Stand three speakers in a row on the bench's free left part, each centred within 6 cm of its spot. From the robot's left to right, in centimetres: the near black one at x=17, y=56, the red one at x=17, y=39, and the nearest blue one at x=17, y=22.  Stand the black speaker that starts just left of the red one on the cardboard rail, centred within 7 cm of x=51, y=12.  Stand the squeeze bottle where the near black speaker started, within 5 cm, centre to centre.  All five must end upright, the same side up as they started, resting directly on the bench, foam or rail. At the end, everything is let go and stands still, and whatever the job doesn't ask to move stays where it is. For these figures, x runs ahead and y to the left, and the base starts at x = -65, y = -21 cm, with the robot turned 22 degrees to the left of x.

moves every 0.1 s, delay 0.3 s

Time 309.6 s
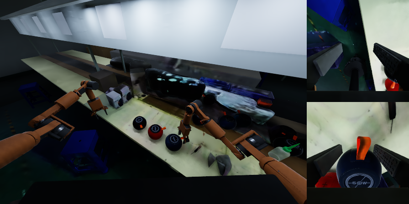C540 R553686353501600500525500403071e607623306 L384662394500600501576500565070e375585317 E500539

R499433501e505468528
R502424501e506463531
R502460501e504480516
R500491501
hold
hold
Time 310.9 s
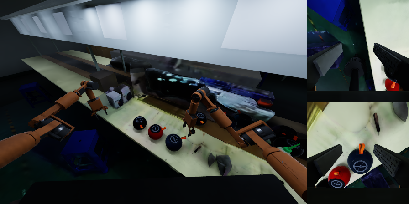C540 R565664358505600502520501402071e614614311 L384662394500600501576500565070e375585317 E500539

R610495493500512489500e543495476
R612488479499512488500e541492473
R653477460497514482500e554487460
R606481468498512488500e538489472
R591478461497511489500e531488472
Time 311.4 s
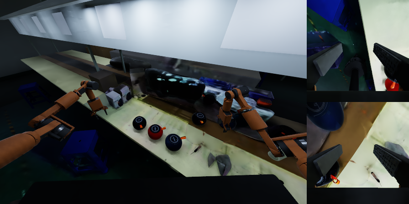C540 R640663363533595501496503400071e645611297 L385662394500600500576499565070e375585317 E500539

R609468446495512486500e536485465
R603465442496513487500e534484464
R558478462497507493500e519490477
R522491484499503497500e507496491
R504498497
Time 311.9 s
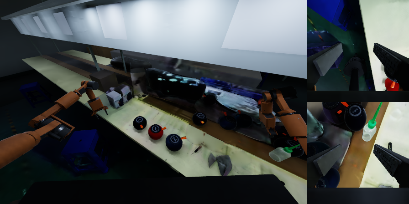C540 R696650342552584487475501403071e663606283 L385662394500600501576499565070e375585317 E500539

hold
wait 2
R503507498e499503497
R510524492e498512487
R518541482e497520475
R524548473e497522467
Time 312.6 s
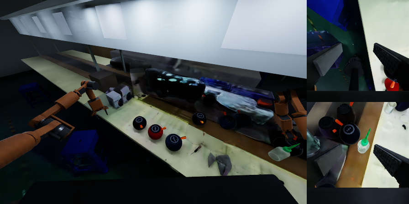C540 R707647336555582483471500404071e667605277 L385662394500600501576499565070e375585317 E500539

R524544470e498519468
R517529478e498512477
R507512490e499504491
R501502498
hold
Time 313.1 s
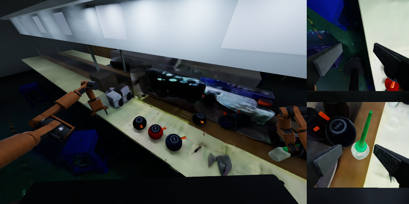C540 R718667324555581483470500405071e667613265 L385662394500600501576499565070e375585317 E500539

hold
hold
R500500500500500500460
R500500500500500500460
R500500500499500500460
R500500500500500500460
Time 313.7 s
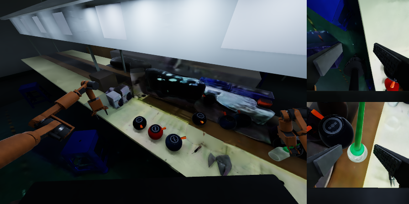C540 R718668324555581482470500405063e666614263 L385662394500600501576499565070e375585317 E500539

R500500501500500500470
R500500500500500500470
R500500500500500500470
hold
hold
